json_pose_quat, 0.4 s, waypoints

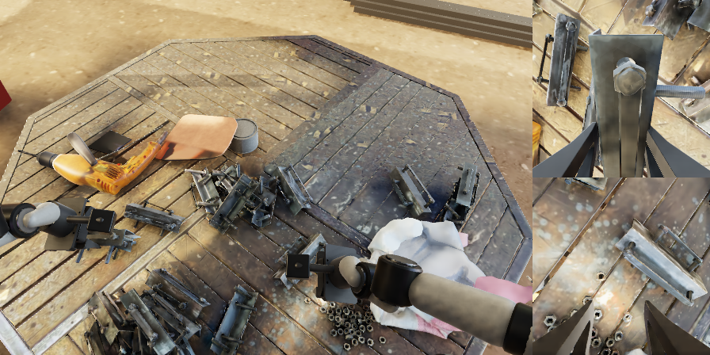R 378 -139 107, 29 34 -89, 96 -9 27, 40. L 467 314 146, 22 -34 -92, -96 11 -27, 36. Camera 6 -22 879, 64 -2 -77, -3 -100 0
{"right": {"position": [0.378, -0.139, 0.107], "rotation": [0.027, -0.704, -0.672, -0.228], "gripper": 0.040}, "left": {"position": [0.467, 0.314, 0.146], "rotation": [0.028, 0.635, -0.745, 0.203], "gripper": 0.036}}

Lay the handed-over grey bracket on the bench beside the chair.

{"right": {"position": [0.378, -0.128, 0.063], "rotation": [0.013, -0.741, -0.666, -0.084]}, "left": {"position": [0.472, 0.417, 0.095], "rotation": [-0.110, 0.583, -0.782, 0.190], "gripper": 0.000}}
